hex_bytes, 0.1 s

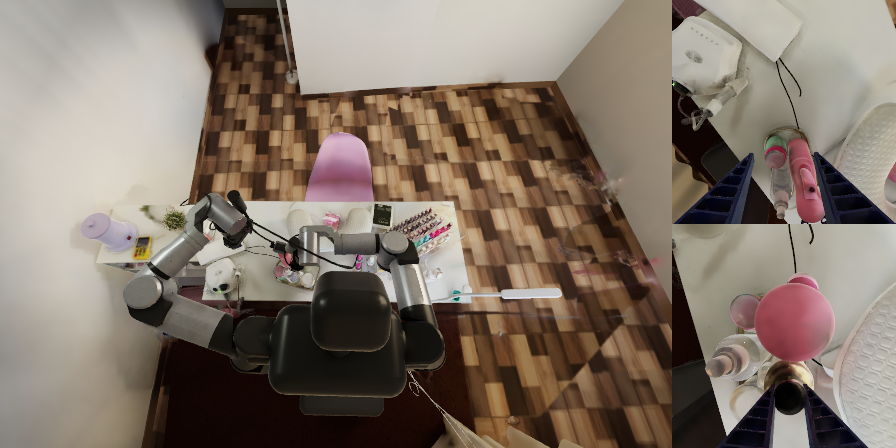R -173 1072 283, -35 93 10, 27 0 96, 25. L -357 956 334, -14 98 10, 51 -1 86, 55. Camera 1234, -1 92 38, 100 1 0

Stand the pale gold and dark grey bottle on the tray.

7FD800805800800800DF1800800800800800800759
